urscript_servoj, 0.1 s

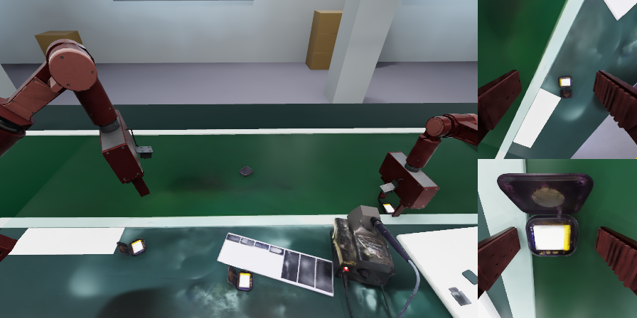R joints 25 60 -10 -38 97 81 -87, 755 -491 19, -1 0 -100, 100 9 -1, 70. L joints -21 74 -35 -78 -75 114 5, 658 250 216, 5 -10 -99, -88 -48 0, 70. Base. Camera 255 0 612, 78 1 -63, 1 -100 0
servoj([0.4397, 1.0420, -0.1759, -0.6688, 1.7015, 1.4078, -1.5236]) # right
rq_move(61) # right
servoj([-0.3673, 1.2851, -0.6111, -1.3653, -1.3094, 1.9859, 0.0953]) # left
rq_move(60) # left
set_base([0.000, 0.000, 0.0000])

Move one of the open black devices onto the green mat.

servoj([0.4365, 1.0427, -0.1758, -0.6674, 1.7013, 1.4046, -1.5240]) # right
rq_move(63) # right
rq_move(62) # left
set_base([0.000, 0.000, -0.0001])
